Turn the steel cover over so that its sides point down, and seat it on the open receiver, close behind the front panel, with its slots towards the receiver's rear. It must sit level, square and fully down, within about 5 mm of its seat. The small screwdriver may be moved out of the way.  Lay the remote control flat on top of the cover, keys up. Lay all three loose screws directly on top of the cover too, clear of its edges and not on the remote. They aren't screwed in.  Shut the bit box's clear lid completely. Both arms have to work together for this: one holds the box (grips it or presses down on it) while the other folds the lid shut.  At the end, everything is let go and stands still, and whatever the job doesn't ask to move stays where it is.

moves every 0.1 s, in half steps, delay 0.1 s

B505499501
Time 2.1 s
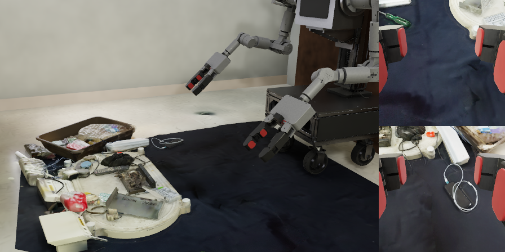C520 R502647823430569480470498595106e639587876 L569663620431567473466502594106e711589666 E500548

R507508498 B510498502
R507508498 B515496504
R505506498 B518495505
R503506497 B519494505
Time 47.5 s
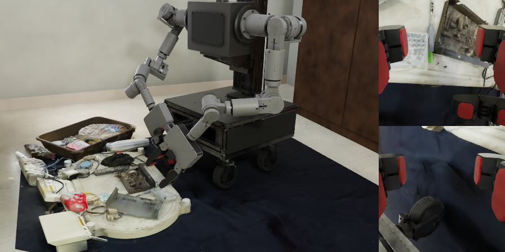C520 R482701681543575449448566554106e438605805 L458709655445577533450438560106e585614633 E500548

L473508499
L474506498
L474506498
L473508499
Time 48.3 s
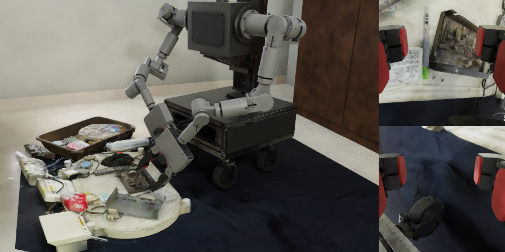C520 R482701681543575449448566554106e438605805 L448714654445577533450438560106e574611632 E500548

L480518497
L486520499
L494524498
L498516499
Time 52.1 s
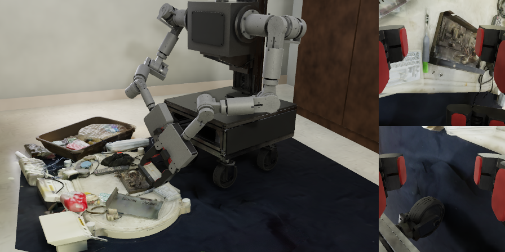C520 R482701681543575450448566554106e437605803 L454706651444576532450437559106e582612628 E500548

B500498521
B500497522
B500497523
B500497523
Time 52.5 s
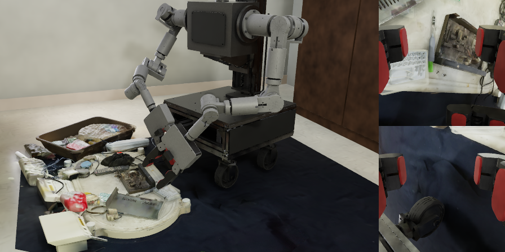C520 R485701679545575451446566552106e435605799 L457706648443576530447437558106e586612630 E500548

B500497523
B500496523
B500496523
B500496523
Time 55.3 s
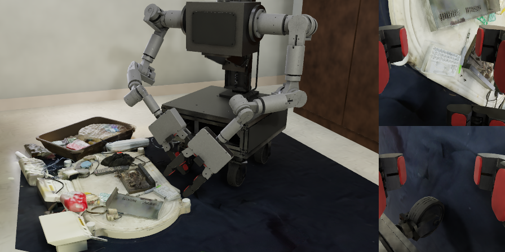C520 R503701666557575466433566534106e422605768 L486706628436576513433437541106e615612647 E500548

B499496523
B499497523
B499497523
B500497517
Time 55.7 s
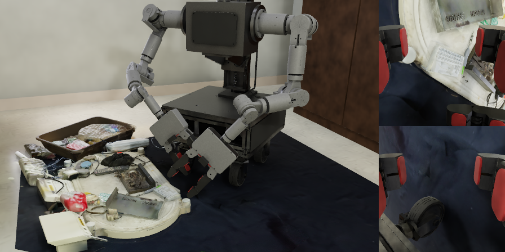C520 R506701664558575468432566532106e421605764 L490706627436576511432437538106e618612650 E500548

B500498511
B500498507
hold
hold
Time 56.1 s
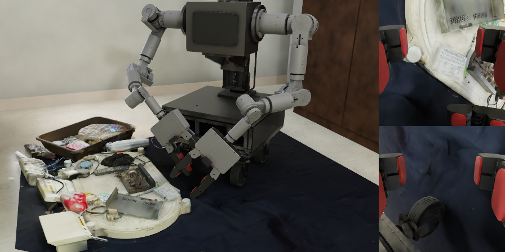C520 R507701664559575469432566531106e420605761 L492706626436576509431437537106e620612652 E500548

hold
hold
hold
R487498498498500501500 L496502498500498500500
R478496494 L491500493500496500500
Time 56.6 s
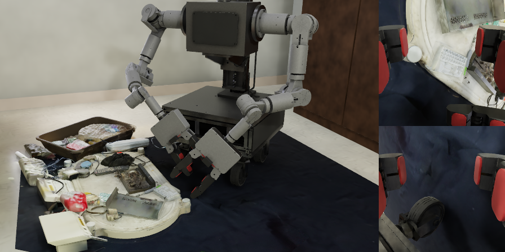C520 R507701664558575469431566530106e420604761 L493706625436576509431438536106e620612652 E500548

R473498493498500504500 L489500490499494498500
R473498493 L486500492500494500500
R478498494 L490500494
R478498494497502502500 L491500496500496500500
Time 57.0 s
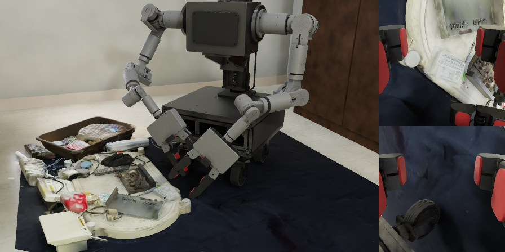C520 R502700662557575468430565529106e418604762 L490706624436576507429438534106e618612653 E500548

R475498494 L490500494500494500500
R473498493497502502500 L488498491498494501500
R473498493 L488500491498494501500
R475498494 L490500494
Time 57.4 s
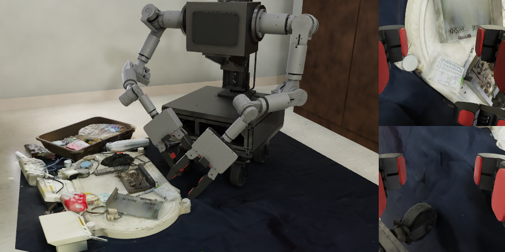C520 R496699661556575465430565528106e416603763 L488706622435576503428438531106e616613655 E500548

R480496493497500502500 L490500494500496500500
R474498492 L489500493499494498500
R473498493497502502500 L488500491500494500500
R473496493 L488500491500494500500
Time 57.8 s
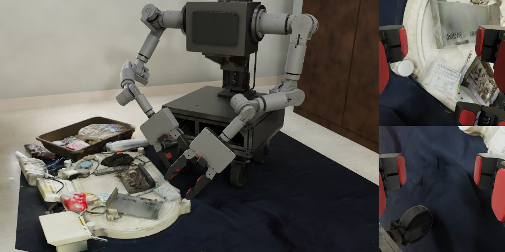C520 R491699659555575464429565527106e414603765 L485705620435576501427438529106e614613657 E500548

R475498494499502503500 L490500494
R480498493498502504500 L490498494498496501500
R474498492 L489500493498494501500
R473498493 L487500494500494500500
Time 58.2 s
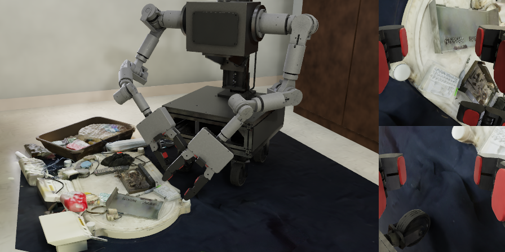C520 R486698658553576462428564527106e412602766 L483705619435576498426438526106e612613658 E500548

R473498493497500502500 L487498494500494500500e495498496
R478498494 L490500494e502498492
R476500495498502501500 L489498493498496501500
R475498494497502502500 L489500490498494501500
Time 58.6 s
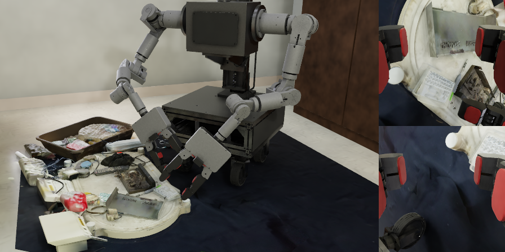C520 R481697656552576460427564526106e411601767 L481705617435576495425438523106e610613658 E500548

R474496495 L487500494500494500500
R471498494498502501500 L487500494500494500500
R481498495 L490498494e500498488
R478500494497500502500 L490498494500496500500e503498485
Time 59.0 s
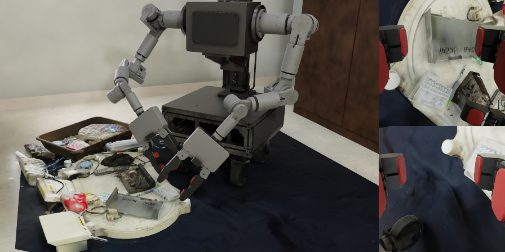C520 R475697655551576458427563526106e409601768 L478705617435576492425438520106e608613660 E500548

R474500492 L489500493500494500500
R473498490498502504500 L488500491498494501500
R473498490 L486500492498494501500
R477500493 L489500493
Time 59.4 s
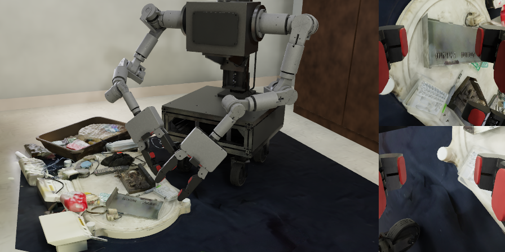C520 R470697653549576457426562525106e408600768 L476705614436576489424438518106e607612659 E500548

R479500492497502502500 L494500497e503496485
R478500490 L496502498500496500500e505498481
R474500487495502503500 L495502496
R475502489 L495502496
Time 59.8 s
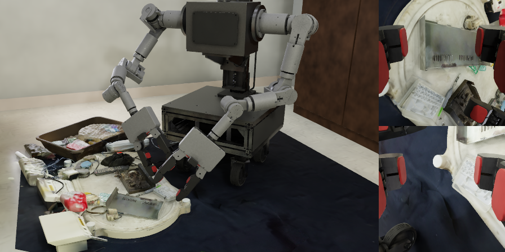C520 R465696651547575454425562524106e408600769 L474705614436575488424437515106e606612658 E500548

R478500490497502502500 L496502498
R481502491 L495500499500498500500
R477502488498502504500 L494502497
R477502488496502505500 L495502496500498500500e502498487
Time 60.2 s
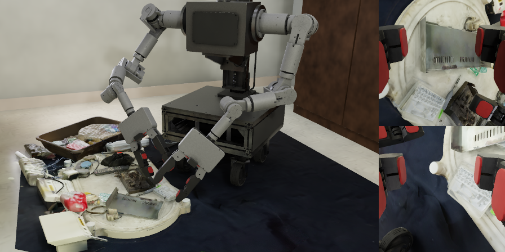C520 R461697649545575452425561524106e407600769 L473705613436575487424437515106e606612657 E500548

R476502486495502503500 L495500496500496500500e505498485
R482502490 L496500498
R480502489497502502500 L496502498
R476502486 L495504496498498501500
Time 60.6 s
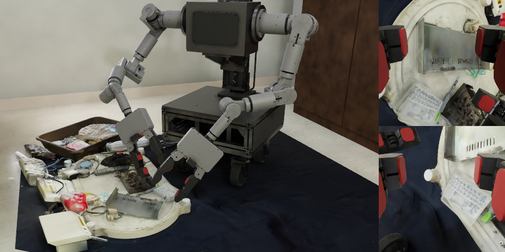C520 R456697647543575449423560523106e407600770 L473706613436576486423438514106e605611656 E500548

R476502486497502502500 L494502497
R477502488495502503500 L495500499500498500500e498496489
R482502490 L496502498e501496486
R482502490498500504500 L495502496500498500500
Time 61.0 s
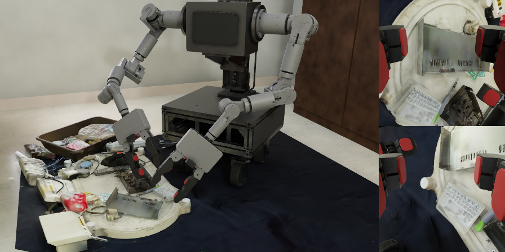C520 R451698644541574447423559523106e407600769 L471706612436575485423437513106e604611656 E500548

R477502488498500504500 L495502496
R475502485497502502500 L496502498500498500500
R476502486495502503500 L495502499
R482502490 L496502498500498500500e502496487
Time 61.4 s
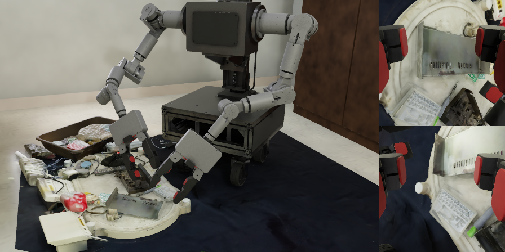C520 R446698641539573444421558521106e408600769 L471706612436576484423438512106e604610655 E500548

R480502489497502502500 L495502496e501496486
R477502488 L495502496498498501500
R476502486497502502500 L494502497
R476502486495502503500 L495502499500498500500
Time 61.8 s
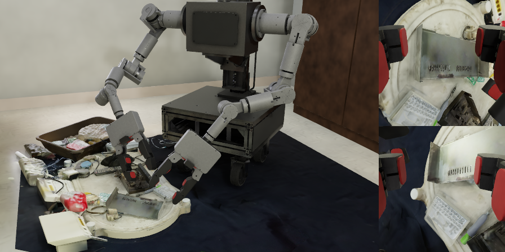C520 R441699639537573442421557521106e408600768 L470707611436575482423437511106e603610654 E500548

R482502490 L496500498
R481502491497502502500 L496500498500498500500e501496486
R477500488 L495502496e500496484
R476502486498502504500 L494502497500498500500
